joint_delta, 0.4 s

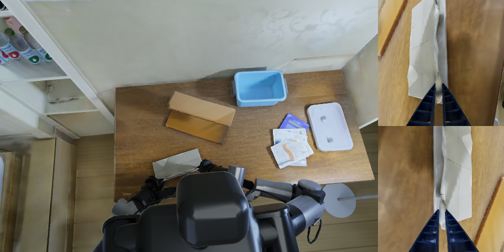R joints -20 -51 61 -128 164 -56 59, 260 -43 44, 35 44 -83, 85 22 48, 9. L joints 28 42 -29 -135 -164 -41 -43, 217 138 43, 52 -41 -75, -86 -21 -47, 9. Camera 61 15 1290, 32 -2 -95, -9 -100 -1

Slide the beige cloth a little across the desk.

R528512493514509510487491 L521467508520512511549491
